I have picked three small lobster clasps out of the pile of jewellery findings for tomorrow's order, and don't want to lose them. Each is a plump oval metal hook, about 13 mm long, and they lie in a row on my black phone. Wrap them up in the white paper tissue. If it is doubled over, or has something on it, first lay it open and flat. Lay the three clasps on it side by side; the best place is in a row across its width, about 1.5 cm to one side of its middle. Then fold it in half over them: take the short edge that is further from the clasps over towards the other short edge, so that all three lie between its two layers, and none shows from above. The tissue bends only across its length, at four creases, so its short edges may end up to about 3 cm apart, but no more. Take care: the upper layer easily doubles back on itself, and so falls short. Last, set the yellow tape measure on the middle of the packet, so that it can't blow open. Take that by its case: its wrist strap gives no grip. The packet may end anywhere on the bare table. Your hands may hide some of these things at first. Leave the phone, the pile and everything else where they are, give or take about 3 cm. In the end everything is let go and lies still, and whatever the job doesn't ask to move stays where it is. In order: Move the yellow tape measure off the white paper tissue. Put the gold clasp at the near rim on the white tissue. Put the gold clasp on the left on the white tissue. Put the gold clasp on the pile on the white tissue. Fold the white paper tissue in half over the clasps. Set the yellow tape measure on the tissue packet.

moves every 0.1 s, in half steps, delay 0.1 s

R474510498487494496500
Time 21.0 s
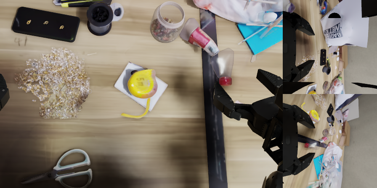C575 R579684307475560576595501531108e579670183 L437684304508555583600499491108e420672174

R447518498473486491500
R430512504476482488500
R457502509491490491500
R479496504
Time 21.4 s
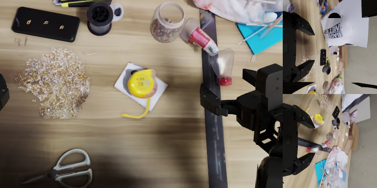C575 R571688306474572564593501537108e588670194 L437684304508555583600499491108e420672174

Re509496500
Re509496500
R509500500
R504502500
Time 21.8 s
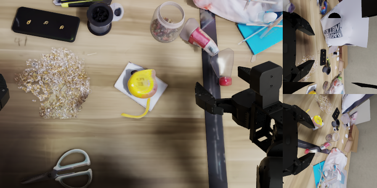C575 R569687306473572564592500538108e590670196 L437684304508555583600499491108e420672174

hold
hold
hold
hold
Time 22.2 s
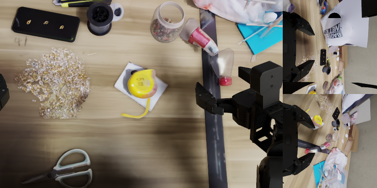C575 R569688306473572564592500538108e590670196 L437684304508555583600499491108e420672174

hold
hold
hold
R483506498492488497500
R467512497483474493500
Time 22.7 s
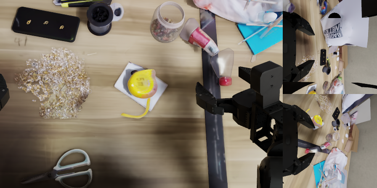C575 R568688306472573563592501540108e592669197 L437684304508555583600499491108e420672174

R464510500479472486500
R466506504477476482500e630394617
R448508500471476479500e610386652
R437510496467474474500e583386682
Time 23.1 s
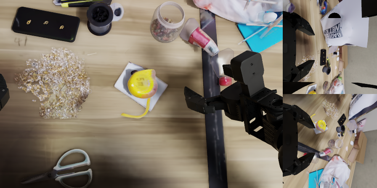C575 R560692306467580550584501554108e607659209 L437684304508555583600499491108e420672174

R431514493460482471500e562368702
R432516495456492467500e529366710
R447522493454508463500e495386696
R461526495454522459500e465410673
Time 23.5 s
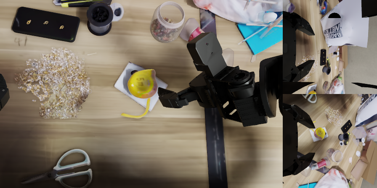C575 R544694305469589533578504563108e614646234 L437684304508555583600499491108e420672174

R471526497457532461500e450432643
R475524499464534465500e446452613
R483516502477520478500e461466569
R479508504488514490500
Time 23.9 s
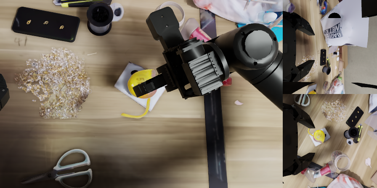C575 R537699304491599513588502547108e607636256 L437684304508555583600499491108e420672174

R479504502490518494500
R473506496489514497500
R484504499494510496500e490472525
R488504502494510496500e497464524
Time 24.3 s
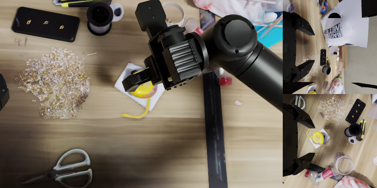C575 R533700304496600506593501537108e602635262 L437684304508555583600499491108e420672174

R493500504495510496500
R488502502496512497500
R486504498495512498500
R486504498493512499500e490474521
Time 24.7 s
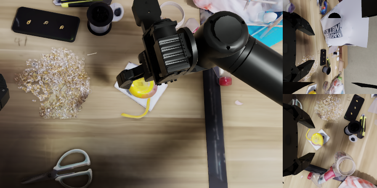C575 R531700304499600502596501528108e601631265 L437684304508555583600499491108e420672174

R488504499495508498500e495464521
R501498506
hold
hold
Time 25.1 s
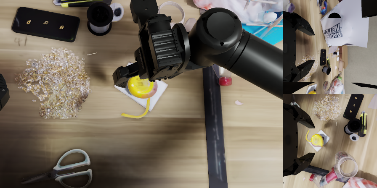C575 R530701304500600499597500524108e600628268 L437684304508555583600499491108e420672174

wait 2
R499520498500512500500
R498538496500522500500
R500534491500516500500
R503528492500506500500e504488503
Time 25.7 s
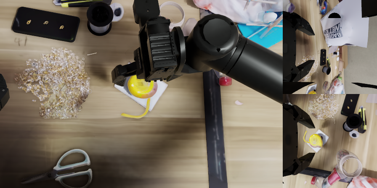C575 R529705304500600500599500514108e600629267 L437684304508555583600499491108e420672174

R503526496e502480508
R507522501501502497500
R503512501
R502512499
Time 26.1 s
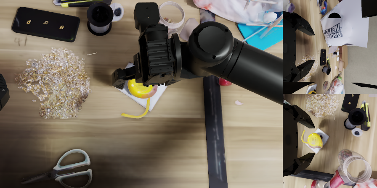C575 R529710303499600500599501512108e601628267 L437684304508555583600499491108e420672174

R500514500
R501516497e497488508
R501516497e497486508
R504512503
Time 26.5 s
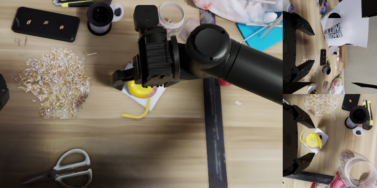C575 R529713303499600499599501512108e600627267 L437684304508555583600499491108e420672174

R501510502
R500506500
hold
hold
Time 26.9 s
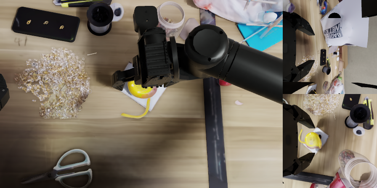C575 R529714303500600500599500512108e600627268 L437684304508555583600499491108e420672174

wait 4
R500500500500500500460
R500500500500500500460
R500500500500500500460
R500500500500500500469
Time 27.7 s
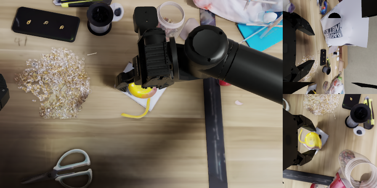C575 R529714303500600500599500512082e600627268 L437684304508555583600499491108e420672174

R500500500500500500477
R500500500500500500477
R500500500500500500477
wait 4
R502470499
R504442498
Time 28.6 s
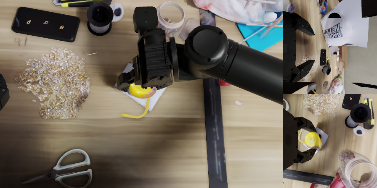C575 R530714303500600499599500512079e601626268 L437684304508555583600499491108e420672174

R530446498
R556468491
R556484487
R552490487
